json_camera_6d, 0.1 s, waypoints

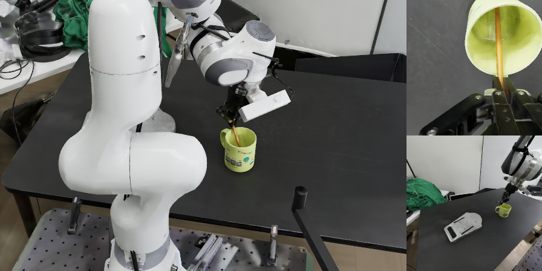R 81 -38 1411, -13 57 81, -85 36 -39, 7. Camera 1045, 0 -74 -68
{"arm": {"position": [0.081, -0.038, 1.411], "rotation": [0.512, 0.740, -0.436, -0.849, 0.357, -0.390], "gripper": 0.007}}

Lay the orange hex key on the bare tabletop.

{"arm": {"position": [0.068, -0.082, 1.396], "rotation": [0.523, 0.668, -0.529, -0.849, 0.355, -0.391], "gripper": 0.000}}
